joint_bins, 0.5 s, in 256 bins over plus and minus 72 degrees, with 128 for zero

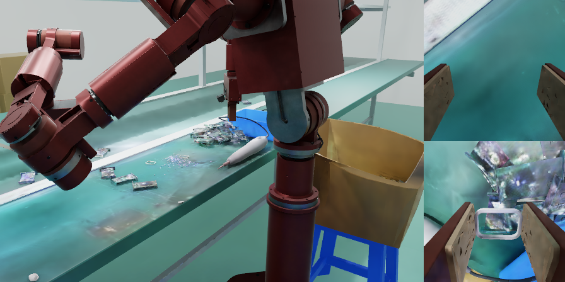R joints 147 -86 -121 -105 38 138 10, 267 -192 101, 0 1 -100, 65 -76 -1, 29. L joints 40 47 -50 -112 -56 94 -10, 380 432 113, 22 -16 -96, -59 -80 0, 55. Camera -444 939 440, 55 -78 -31, -82 -58 0

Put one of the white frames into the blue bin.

125 169 147 123 151 122 106 74 128 128 128 128 128 128 128 189
